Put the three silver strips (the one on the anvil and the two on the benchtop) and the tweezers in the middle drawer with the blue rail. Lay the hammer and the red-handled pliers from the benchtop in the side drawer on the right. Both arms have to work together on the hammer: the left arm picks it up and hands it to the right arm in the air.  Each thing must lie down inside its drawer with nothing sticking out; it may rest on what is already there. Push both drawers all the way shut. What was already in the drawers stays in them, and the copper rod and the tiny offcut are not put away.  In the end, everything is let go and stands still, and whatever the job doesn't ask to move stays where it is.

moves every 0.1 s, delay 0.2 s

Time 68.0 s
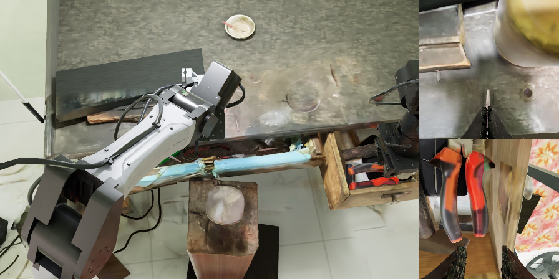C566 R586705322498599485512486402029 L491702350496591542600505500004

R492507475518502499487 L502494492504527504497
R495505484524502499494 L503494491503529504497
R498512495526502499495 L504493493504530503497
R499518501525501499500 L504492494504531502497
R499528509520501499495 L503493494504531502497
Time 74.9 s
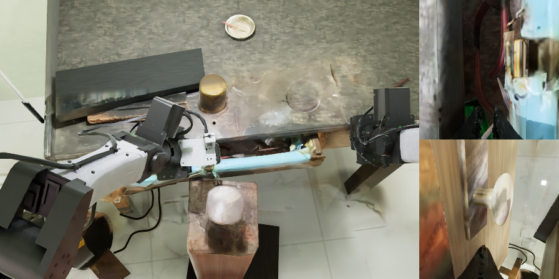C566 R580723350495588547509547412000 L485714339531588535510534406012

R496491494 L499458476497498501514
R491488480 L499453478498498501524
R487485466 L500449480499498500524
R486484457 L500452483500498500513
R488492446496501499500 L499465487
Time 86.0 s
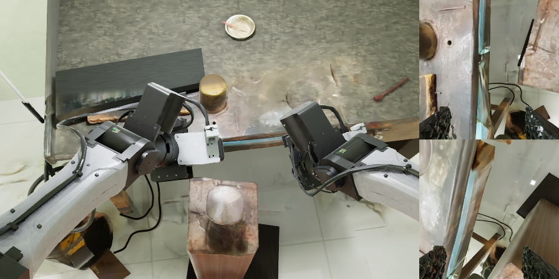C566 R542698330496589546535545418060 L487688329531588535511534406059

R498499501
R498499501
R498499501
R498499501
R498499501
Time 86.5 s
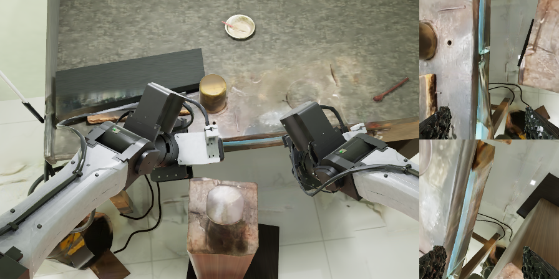C566 R542698330496589546535545418060 L487688329531588535511534406059

R498499501
R498499501
R498499501
R498499501
R498499501
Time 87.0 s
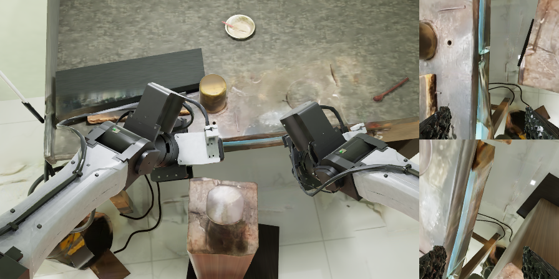C566 R542698330496589546535545418060 L487688329531588535511534406059

R498499501
R498499501
R498499501
R499499501
R499499501
done
